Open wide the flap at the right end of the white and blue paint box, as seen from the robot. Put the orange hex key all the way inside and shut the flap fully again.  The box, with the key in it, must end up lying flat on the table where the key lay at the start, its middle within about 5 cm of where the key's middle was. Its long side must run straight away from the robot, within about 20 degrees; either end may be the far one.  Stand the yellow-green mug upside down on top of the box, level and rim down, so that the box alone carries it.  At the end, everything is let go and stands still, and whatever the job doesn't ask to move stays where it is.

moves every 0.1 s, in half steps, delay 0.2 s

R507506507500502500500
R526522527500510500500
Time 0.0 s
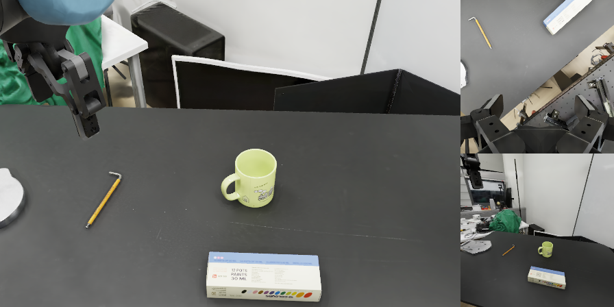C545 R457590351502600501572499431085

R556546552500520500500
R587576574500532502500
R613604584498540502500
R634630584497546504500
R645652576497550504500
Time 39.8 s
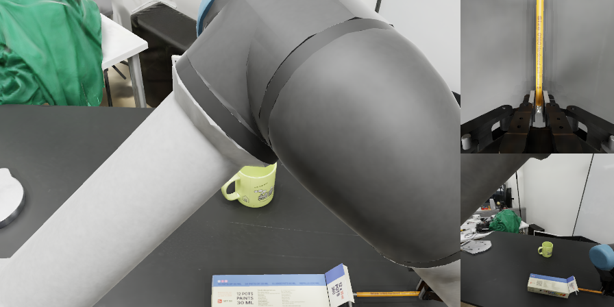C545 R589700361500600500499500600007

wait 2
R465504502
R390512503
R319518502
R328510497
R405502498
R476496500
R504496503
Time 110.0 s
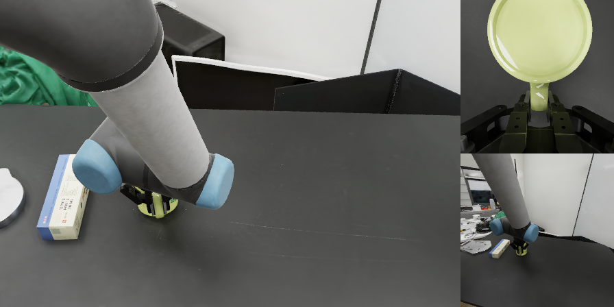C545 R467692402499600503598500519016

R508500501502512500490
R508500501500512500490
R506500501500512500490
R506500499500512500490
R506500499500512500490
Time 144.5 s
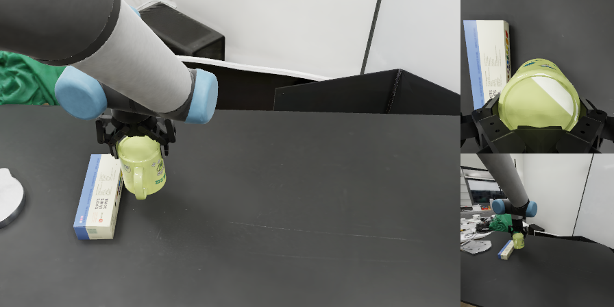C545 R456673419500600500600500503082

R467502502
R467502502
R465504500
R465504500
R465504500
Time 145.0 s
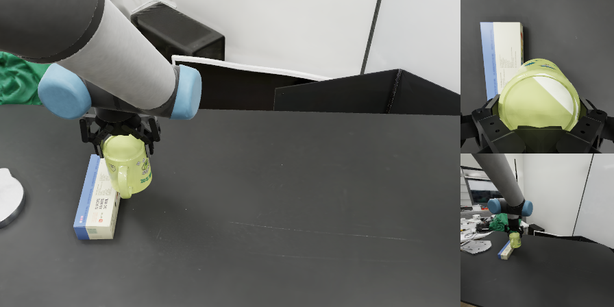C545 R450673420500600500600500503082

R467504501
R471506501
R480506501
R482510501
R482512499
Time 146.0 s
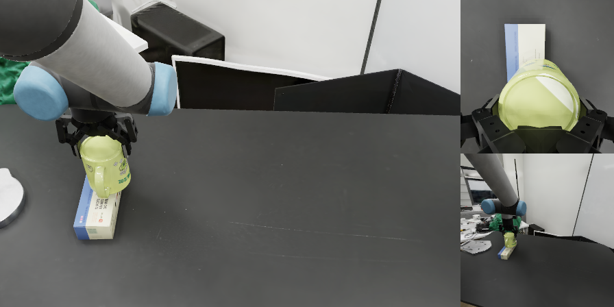C545 R439674420500600500600500503082

R488510500
R490510500
R490510500
R492510499
R492508499
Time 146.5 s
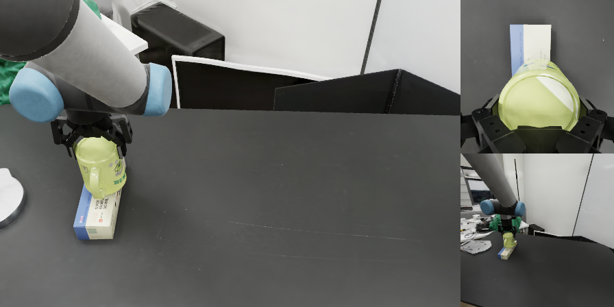C545 R436675421500600500600500503082

R494510499
R492510499
R494510499
R494508499
R494508499
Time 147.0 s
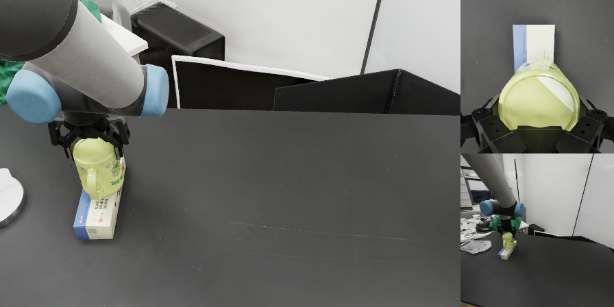C545 R435676421500600500600500503082

R494508499
R494508499
R494508499
R494508501
R494508501
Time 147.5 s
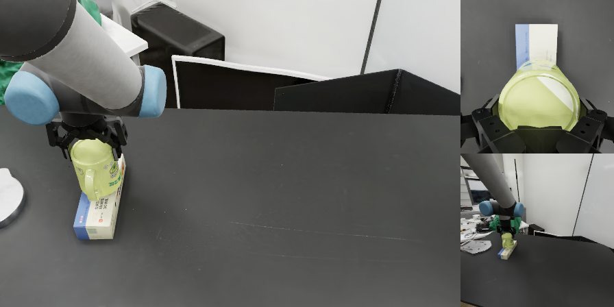C545 R434676421500600500600500503082

R494508501
R496506499
R498506500
R500506500
R500506500
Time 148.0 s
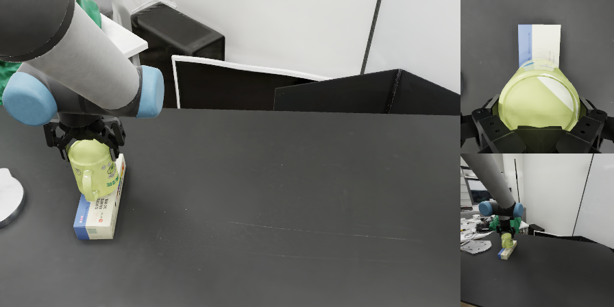C545 R433677421500600500600500503082

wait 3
R500502500
R500504500
hold
R500504498
R500504498
R500504498
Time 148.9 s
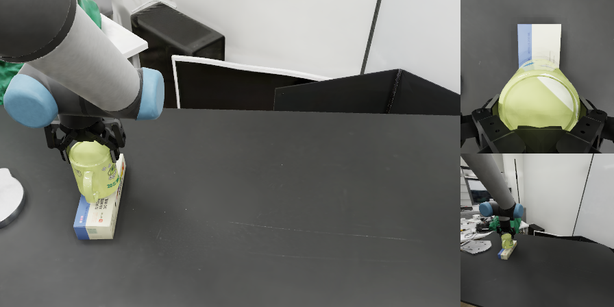C545 R433678421500600500600500503082

R500506498
R500506498
R500506498
R500506498
R500506498
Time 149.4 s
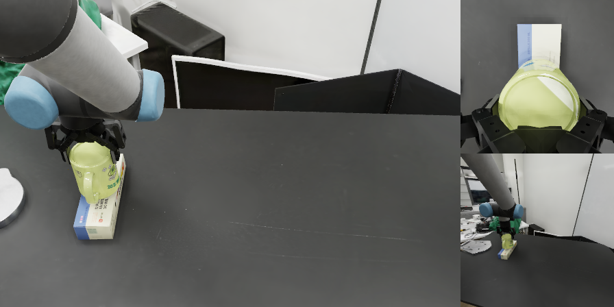C545 R433679421500600500600500503082

R500504498
R500504498
R500506498
R500506498
R500506498
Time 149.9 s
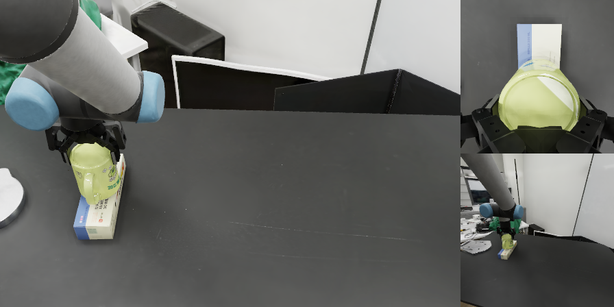C545 R433679421500600500600500503082

R500500500
hold
R500498498
hold
hold
R500500498500500500514
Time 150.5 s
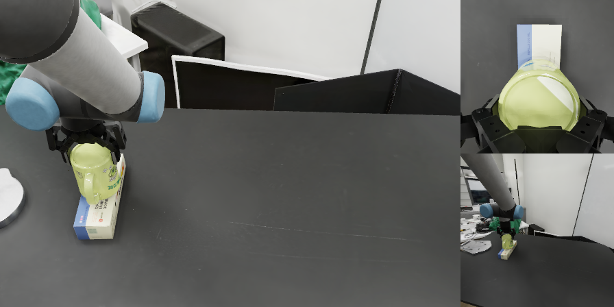C545 R433680421500600500600500503082

R500502498
hold
hold
R500488498
R500476498
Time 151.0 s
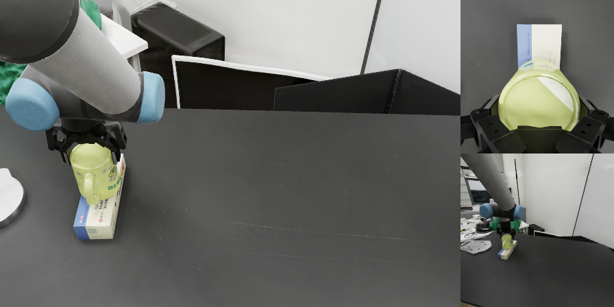C545 R433680421500600500600500503085

R500448498
R500428500
R500398502
R500384502
R502416502
R500460502
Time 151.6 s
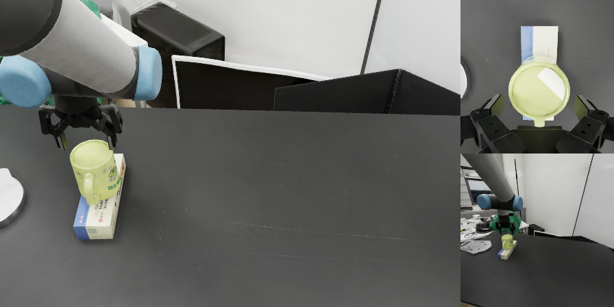C545 R433666421500600499600500503085

R499494504
R500496502
R502496502
hold
hold
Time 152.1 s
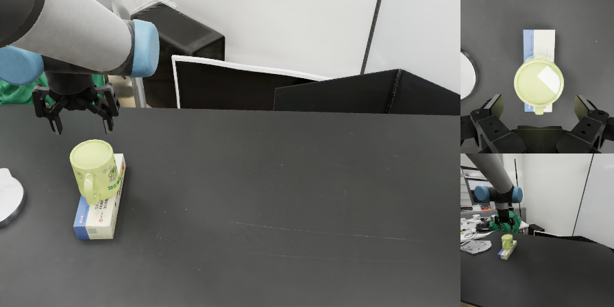C545 R433659421500600500600500503085

hold
hold
hold
hold
hold
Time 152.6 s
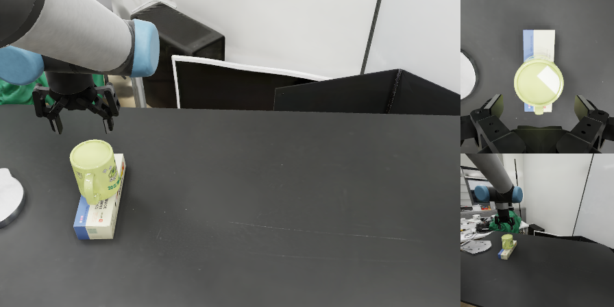C545 R433658421500600500600500503085

hold
hold
hold
hold
hold
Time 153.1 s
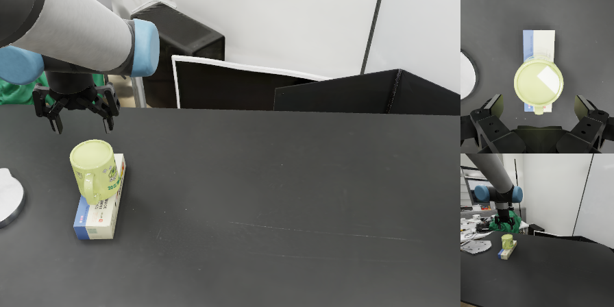C545 R433658421500600500600500503085

done
